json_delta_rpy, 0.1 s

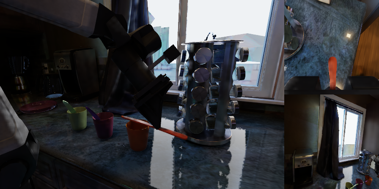R 228 -210 132, 14 -61 -78, -93 -34 10, 10. Camera -81 -337 297, 85 46 -26, 47 -88 -2

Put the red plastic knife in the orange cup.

{"arm": {"position": {"x": -1.8, "y": 10.3, "z": 3.2}, "rotation": {"roll": 3.0, "pitch": 2.1, "yaw": 5.7}, "grip": 0.00}}
